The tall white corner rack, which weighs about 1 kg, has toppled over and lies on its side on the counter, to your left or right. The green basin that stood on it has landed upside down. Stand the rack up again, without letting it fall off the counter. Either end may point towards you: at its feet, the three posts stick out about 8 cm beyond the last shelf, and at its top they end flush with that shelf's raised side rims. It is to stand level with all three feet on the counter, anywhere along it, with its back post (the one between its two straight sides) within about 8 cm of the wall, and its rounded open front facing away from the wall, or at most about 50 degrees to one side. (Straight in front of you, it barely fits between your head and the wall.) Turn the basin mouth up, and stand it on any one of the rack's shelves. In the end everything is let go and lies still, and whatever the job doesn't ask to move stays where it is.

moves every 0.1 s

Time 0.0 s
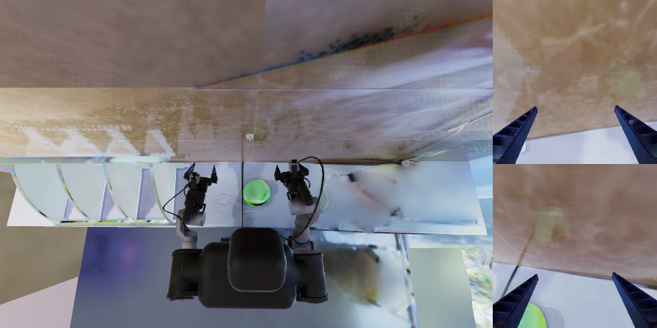C576 R553773321487557581599500516103e564769215 L444772320512525596599499487103e431767188

L495500486501502499500
L491500472503504498500
L487501466503505498500
L488501466502505498500e461466464
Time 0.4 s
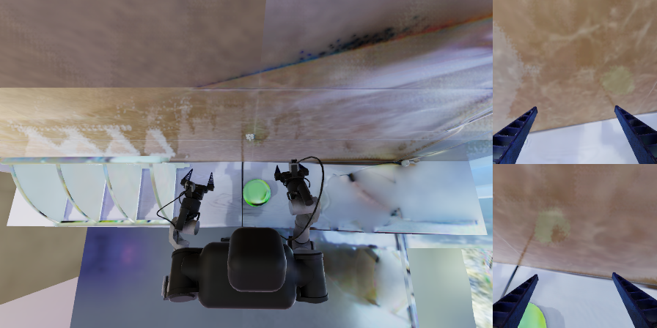C576 R553773321487557581599500516103e564769215 L442772311518520596598496482103e423761178

L488500466501504499493
L489499465501504498493
L489497466501504498493
L488497466501504499500
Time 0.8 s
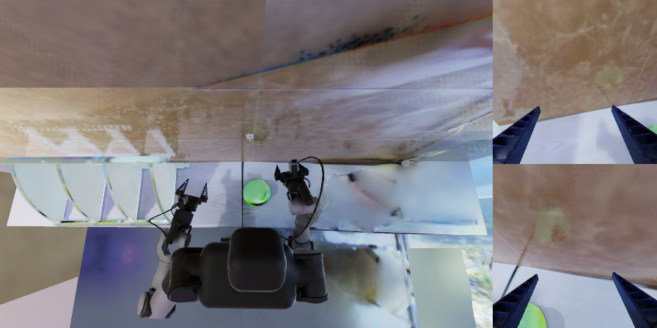C576 R553773321487557581599500516103e564769215 L436770296525516595597494475095e407741166

L488495467500504499495
L488495467499504499500
L488492468499503499495
L487492469498503499500
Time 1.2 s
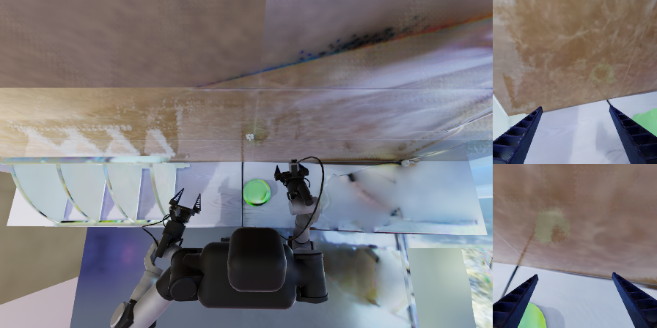C576 R553773321487557581599500516103e564769215 L430767283530516594595491471089e396718162

L485490470498502499495
L483489471497502499500
L482489472496501500495
L481489474496500501500e503453501
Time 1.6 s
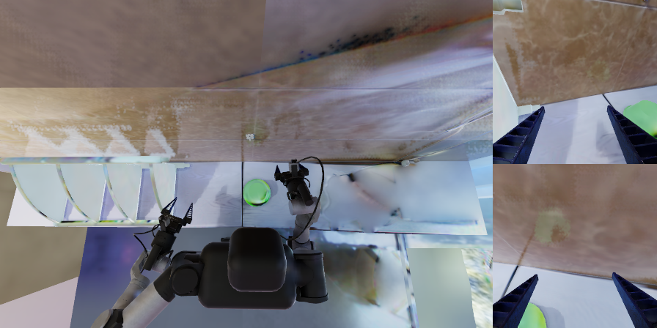C576 R553773321487557581599500516103e564769215 L423761271532519593595489469083e394696162

L479487475495500501495
L478486477495500502500
L475489480494499503495
L471492482494498502500
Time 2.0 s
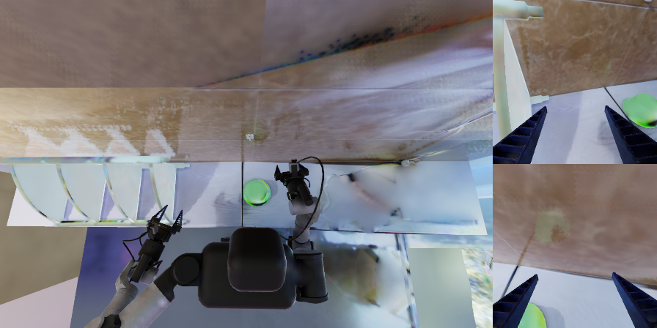C576 R553773321487557581599500516103e564769215 L413755263531526592595488471077e397679164

L468494486494497502500
L466497489493497503500
L465498492494498503500
L465499494494498503500
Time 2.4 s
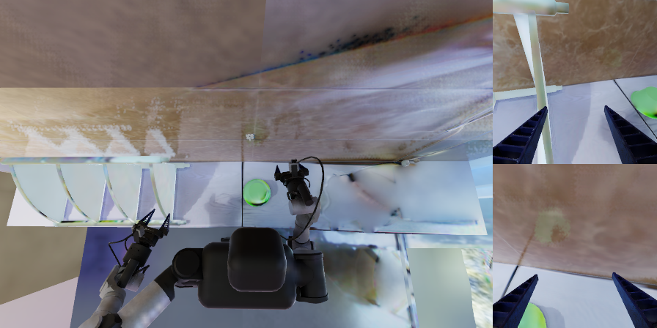C576 R553773321487557581599500516103e564769215 L399754259526534590596489476076e398670168

L465500495494497503500e501491506
L465500495494497503500e500493506
L463501496494496503500
L463502497494497503500
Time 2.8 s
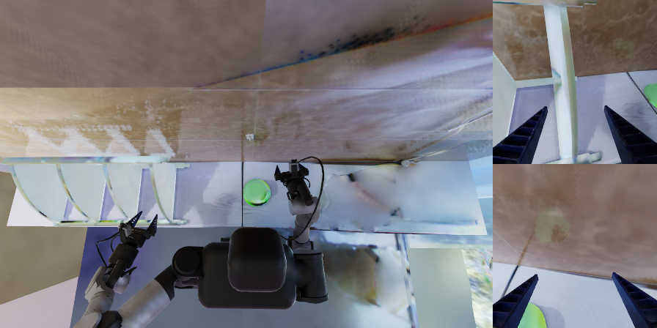C576 R553773321487557581599500516103e564769215 L385754257521543588598490482076e398667171

L464503498495497503500
L464504498495497503500
L464505499495496503500
L464505499495496503500
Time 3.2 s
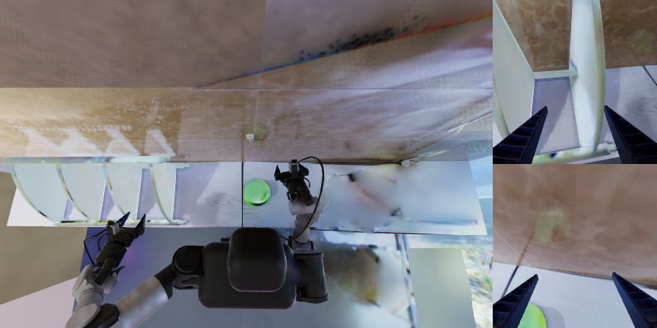C576 R553773321487557581599500516103e564769215 L370756257514550585599493488076e395666176

L464506499495496503500
L464507500495496503500
L465508502494496503500
L465509503494496503500e490508510
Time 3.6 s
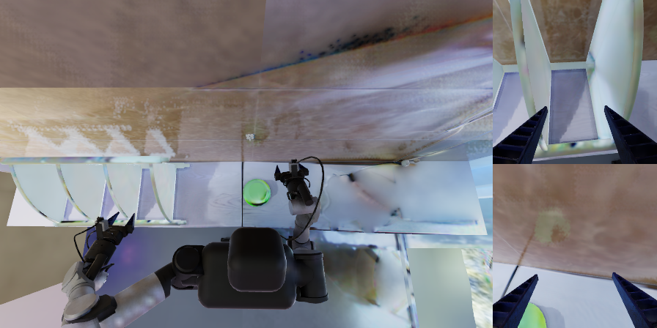C576 R553773321487557581599500516103e564769215 L356759257507557582600496494076e391667182

L479505502497498502500e494508503
L482505503498498502500
L480508503497498501500
L479507503497498501500
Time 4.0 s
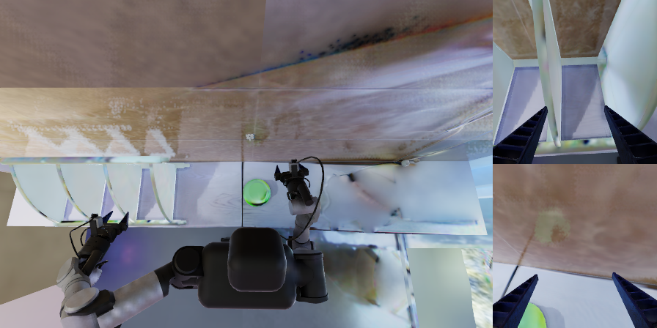C576 R553773321487557581599500516103e564769215 L347761259504560580600498497076e388670185

L488504501
L491504502498499501500
L490505503498498501500
L490504503
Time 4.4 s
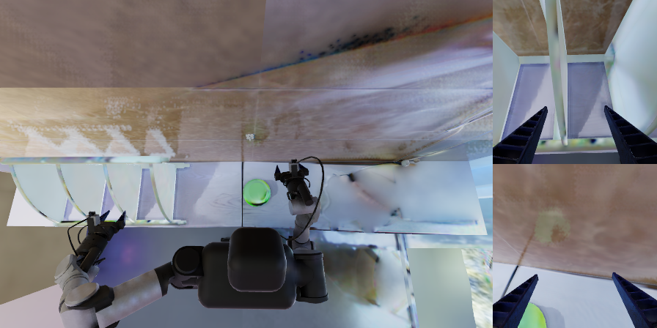C576 R553773321487557581599500516103e564769215 L343763260501562578600499499076e386671188

L492503502499499500500
L493504502498499500500
L493504502
L493503502499499501500
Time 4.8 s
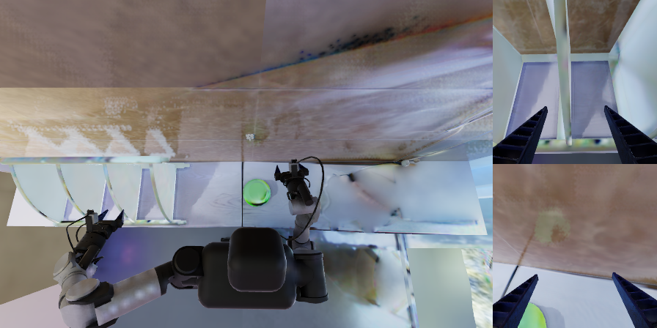C576 R553773321487557581599500516103e564769215 L340764261500564577600500500076e385672190

L493503501
L496502501
hold
hold
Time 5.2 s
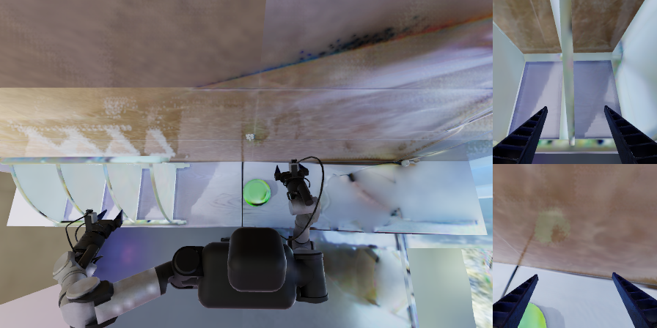C576 R553773321487557581599500516103e564769215 L339765261499564577600500501076e385673191

hold
L497508511499500500489
L494515522498500500489
L495519526499501500484
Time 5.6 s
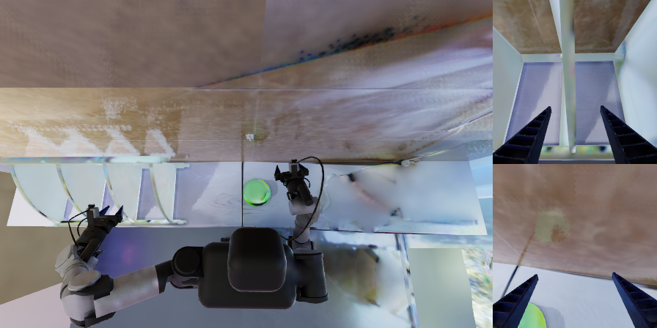C576 R553773321487557581599500516103e564769215 L337769267500565576600500501064e382676196

L495519524500500500490
L497520522499500500485
L498518520499501501489
L499513514500500501494
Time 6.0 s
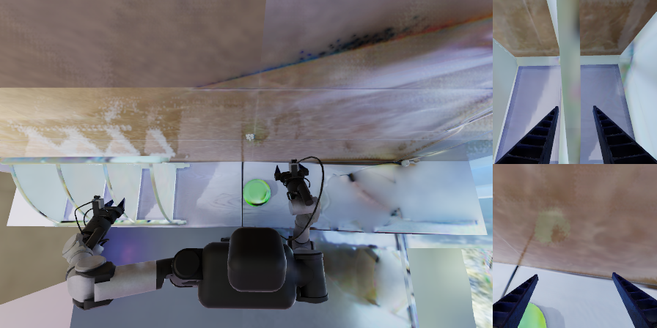C576 R553773321487557581599500516103e564769215 L337776276500565576600500501047e379681205

L499510510500500500495
L499510509
L500509510
L500507507
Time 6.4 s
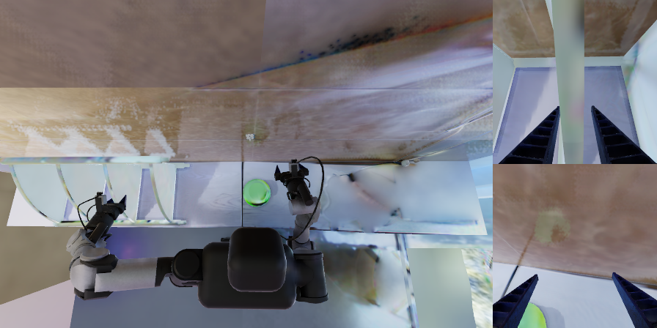C576 R553773321487557581599500516103e564769215 L336780280500565576600500501042e379684210

L500506506
L499505505
L500505504
L499505503
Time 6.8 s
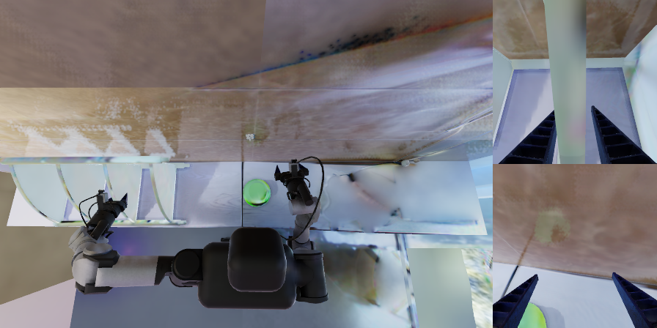C576 R553773321487557581599500516103e564769215 L336782283500565576600499501042e378685213

L500506504
L500504502499500501460
L500502499499500501460
L500499500500500500473
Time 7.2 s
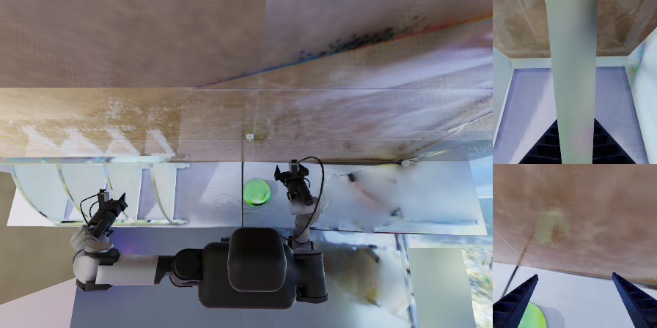C576 R553773321487557581599500516103e564769215 L336783283499566575600501501016e378686215

L501499500501500500484
L501499500501500500484
L501500500500500499484
hold
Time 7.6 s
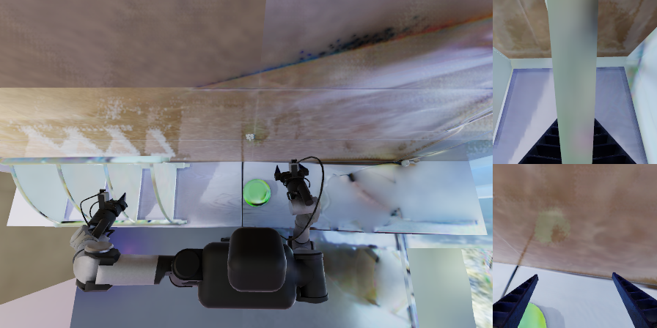C576 R553773321487557581599500516103e564769215 L336783283499565576600500501017e378686214

hold
hold
hold
L501492497495501500490
L499488496494501500490
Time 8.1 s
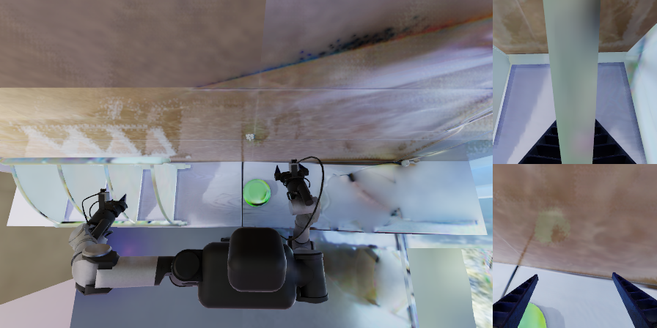C576 R553773321487557581599500516103e564769215 L337782281501570572600499500017e379684212

L498480499495500501490
L498483499495499501490
L497478497492499501490
L498477491486499500490
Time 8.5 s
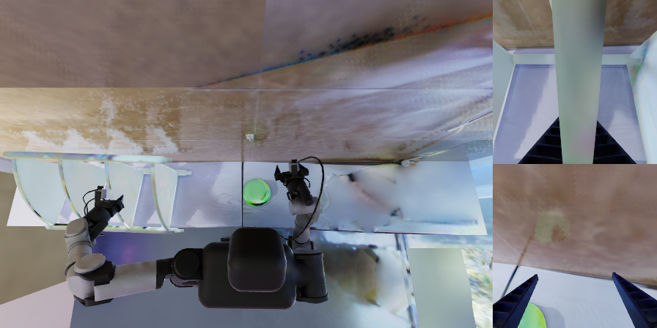C576 R553773321487557581599500516103e564769215 L337776278501579561600500499017e380680206

L496473490485499501490
L496475489485499501490
L496477489486499501490
L495478489486499502490
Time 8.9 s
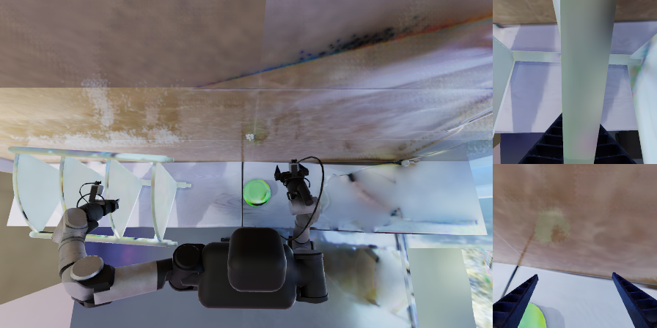C576 R553773321487557581599500516103e564769215 L338768272501592540600500499017e381675207

L493477489486498503490
L492477491488498505490e499502500
L493475493489498506490e499502498
L495471496491498505490
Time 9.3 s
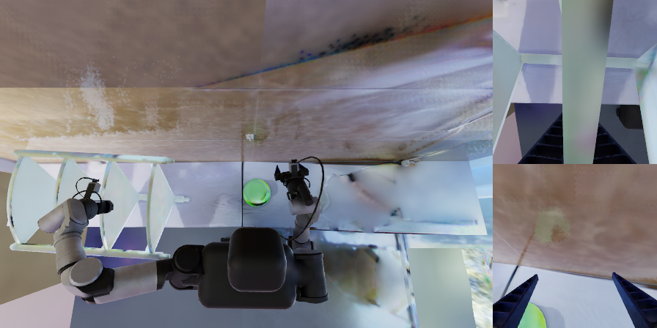C576 R553773321487557581599500516103e564769215 L336760266494598519600506501017e382675207

L496481501496499503490
L494490505502499503490
L496496504
L496496503
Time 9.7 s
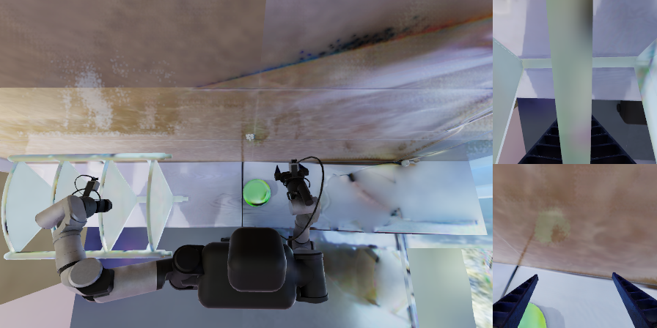C576 R553773321487557581599500516103e564769215 L336758266493598518600507501017e382675208

L495495502
L495495502
L496496502
L497497501
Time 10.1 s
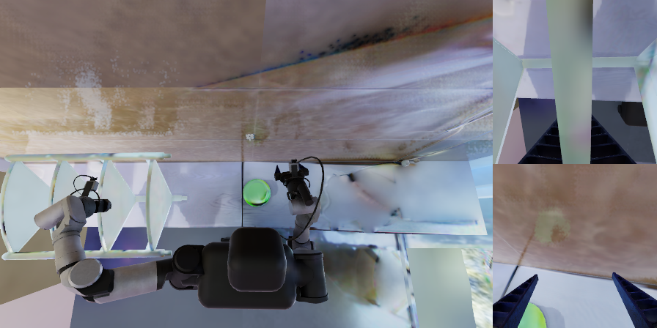C576 R553773321487557581599500516103e564769215 L335757267492598519600508502017e382674208

L499498501
hold
hold
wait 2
L493482486497503505490
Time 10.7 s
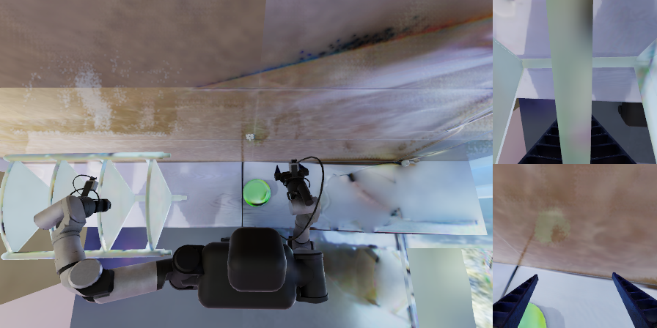C576 R553773321487557581599500516103e564769215 L335755266491598518600509501017e382673206

L486464473494506510490
L481455468496507513490
L485457471498508512490
L487460472500508512490
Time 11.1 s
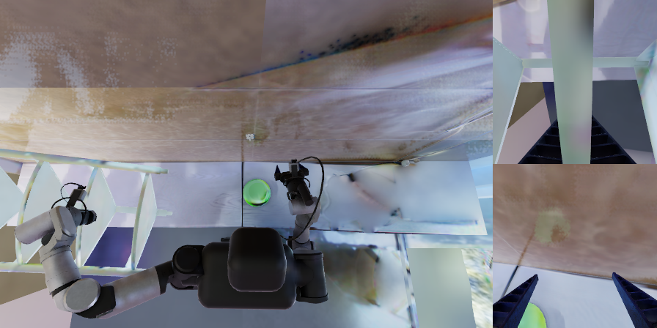C576 R553773321487557581599500516103e564769215 L327737253475596515596527490017e387667195

L486462472501508513490e516491464
L488468477502508513490e515495465
L490475480503508511490
L490478482504509512490
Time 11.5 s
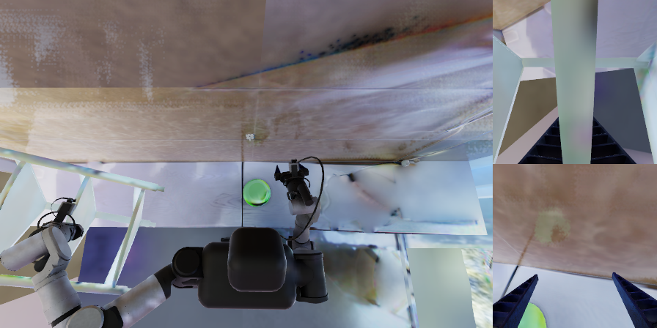C576 R553773321487557581599500516103e564769215 L321724243460589522588544481017e394665181

L488478483505509515490
L490480487506510516490
L493484491506510515490
L496488499506510515490
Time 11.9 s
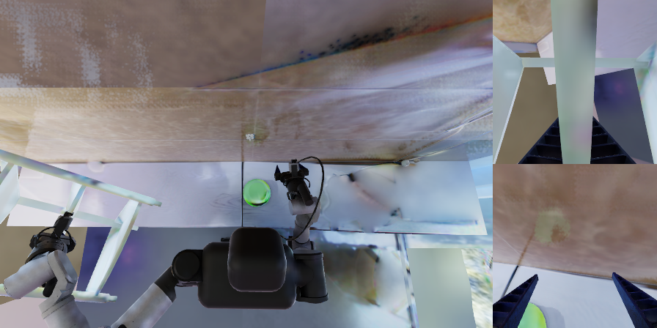C576 R553773321487557581599500516103e564769215 L317716236445576535573564476017e402667167

L497490503507510516490
L501493510507511516490
L504496514508510515490
L511500522509510514490
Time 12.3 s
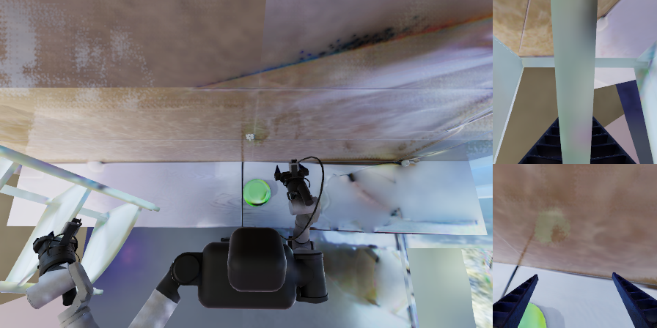C576 R553773321487557581599500516103e564769215 L316713239435557550552582476017e407675157

L515503526510509514490
L520508531510509513490e502529486
L524511534510509511490e496547487
L525514535510509509490
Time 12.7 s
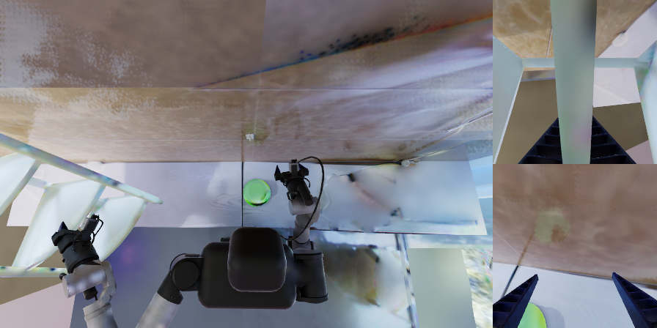C576 R553773321487557581599500516103e564769215 L322716249432536563534593484017e408690151

L524515534510508508490
L523518529509509508490
L523521527509511508490
L520522526510514509490
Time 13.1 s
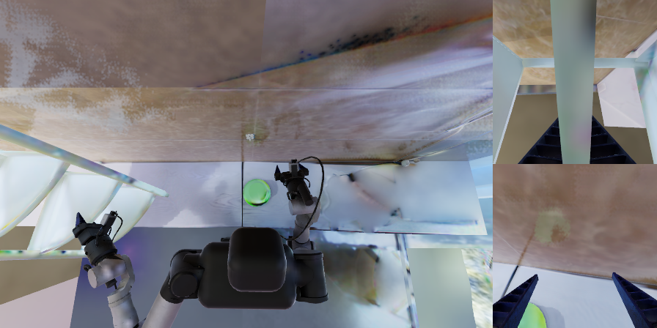C576 R553773321487557581599500516103e564769215 L329725258436519575521598493017e409714150

L516523524511516509490
L508524518510516508490
L503523514508515507490
L502513509504509505490
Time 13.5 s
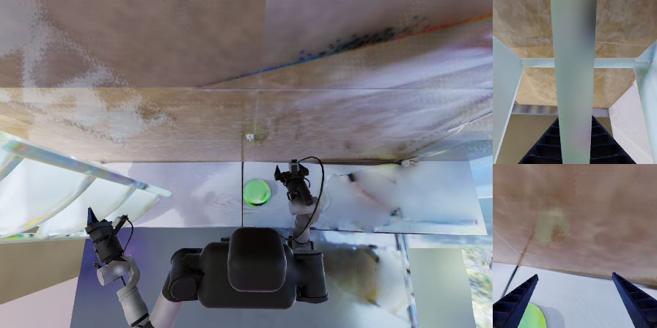C576 R553773321487557581599500516103e564769215 L330736262450503587510600502017e411726152

L505509506503510505490
L507508505504514506490
L507509504503513505490
L503504503501507502490
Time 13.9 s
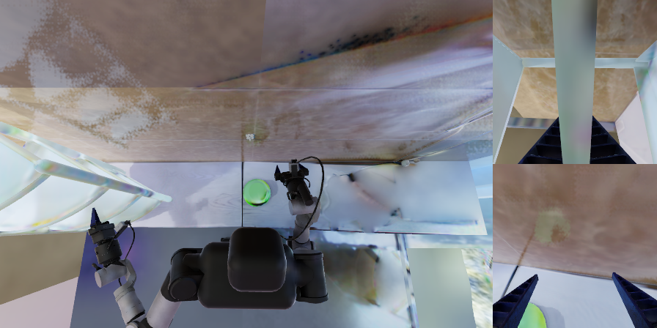C576 R553773321487557581599500516103e564769215 L331741262463498593504600504017e407725154

L504501504502506502490e489491505
L507500505503508503490
L507502504502508503490
L504502503501507502490
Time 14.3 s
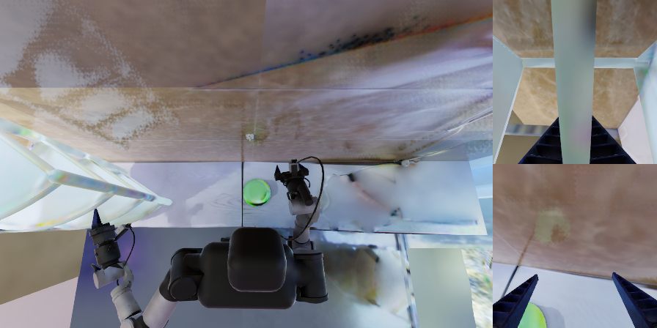C576 R553773321487557581599500516103e564769215 L331744261470496595501600505017e404723156

L504500504502507502490
L505500504503508502490
L505498504502506501490
L504495505502503501490
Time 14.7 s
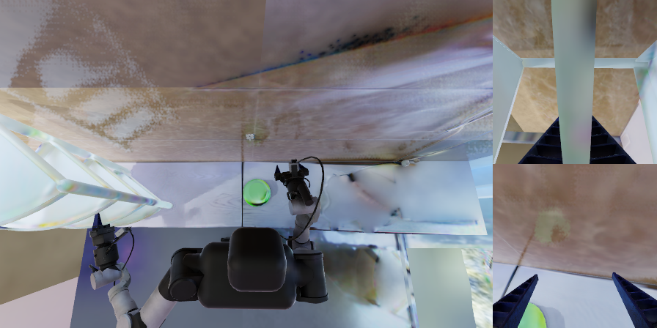C576 R553773321487557581599500516103e564769215 L332746261476494597499600505017e401723159

L504493506
L505492506
L504492506
L504493506
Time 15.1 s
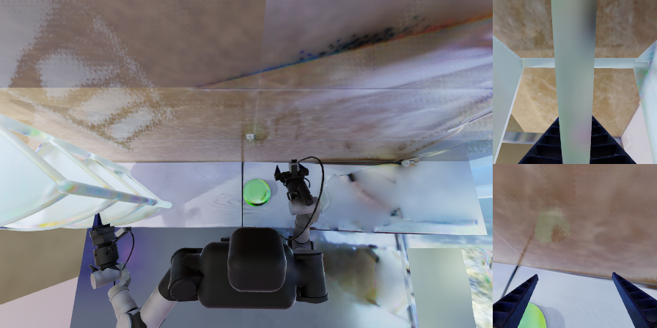C576 R553773321487557581599500516103e564769215 L332746261477494597499600506017e401723159

L504494505
L503496503e498495500
L501497502e498495500
hold
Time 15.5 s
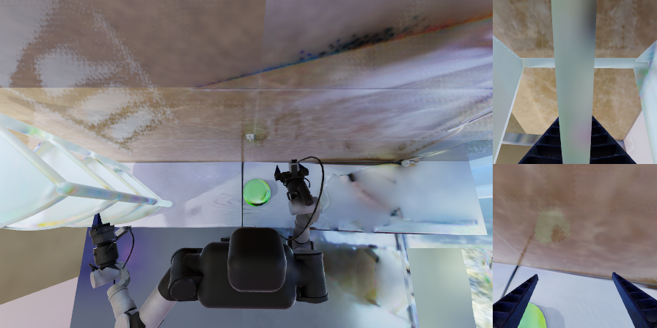C576 R553773321487557581599500516103e564769215 L333744262478492597498600508017e400723159

hold
hold
hold
hold
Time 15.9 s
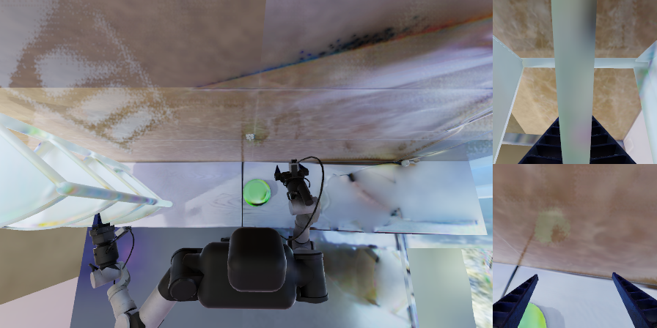C576 R553773321487557581599500516103e564769215 L333744262478492597499600508017e400722159

hold
hold
L500503501
L500506501
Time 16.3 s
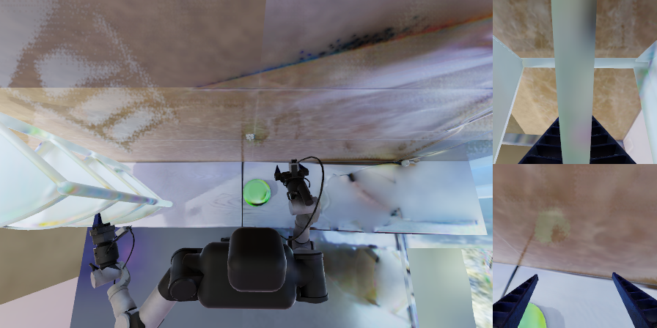C576 R553773321487557581599500516103e564769215 L333745262478492597499600507017e400723159

L500507502
L500507502
L500507501
L499507500500500499490
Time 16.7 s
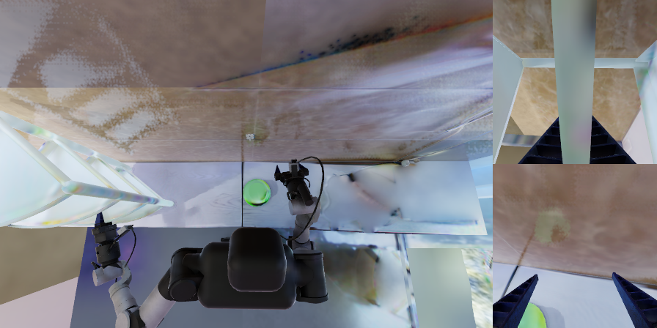C576 R553773321487557581599500516103e564769215 L333748263478493597499600507017e400724161

L499505499
L500504499
L500504500
L500506500
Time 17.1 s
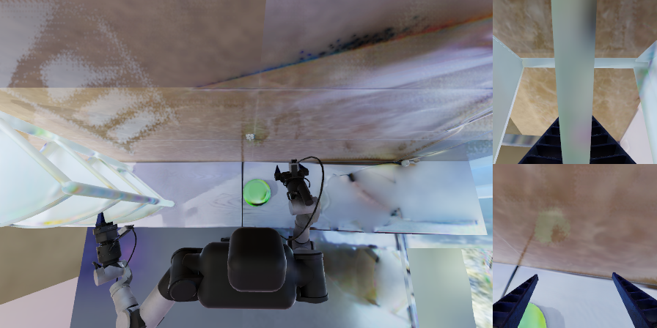C576 R553773321487557581599500516103e564769215 L333750263478493597499600507017e399725161

L499506499
L500506499
L500506499
L500506499e498499502
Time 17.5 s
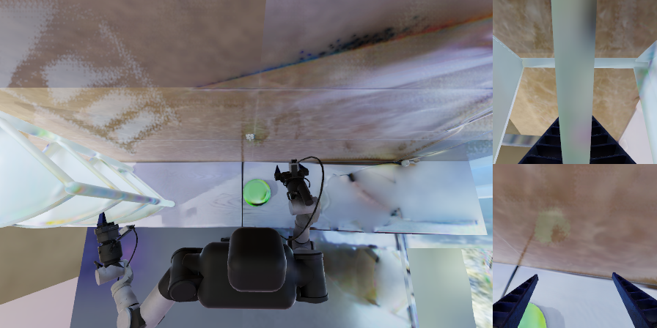C576 R553773321487557581599500516103e564769215 L333752263478493597499600507017e399726162

L499506499e497499502
L499506500
L499507500
L499508500
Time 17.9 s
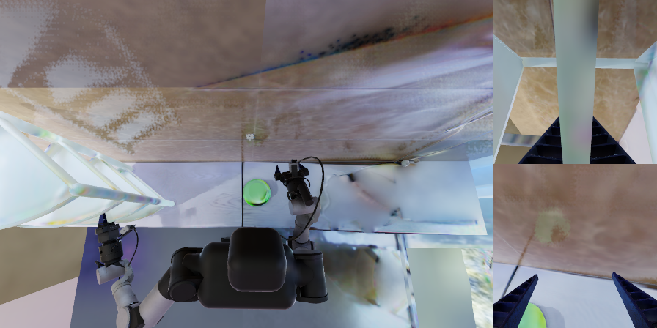C576 R553773321487557581599500516103e564769215 L333753263479491597499600508017e399727163

L499509499
L500509499
L500509498
L500509498
L500509499
L500500500500500500490
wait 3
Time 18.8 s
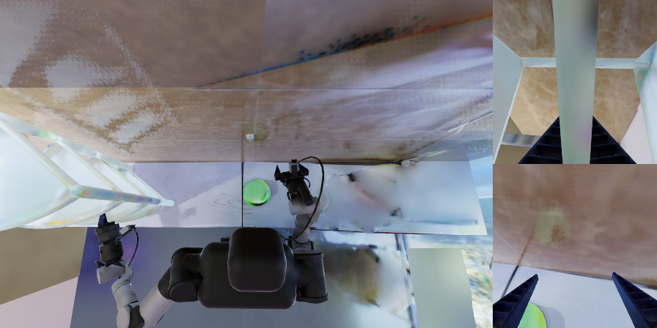C576 R553773321487557581599500516103e564769215 L333753263479491597499600509017e398727163

L500501500500500500539
L500501500500500500539
L499503499499499500531
L499504498499499500511
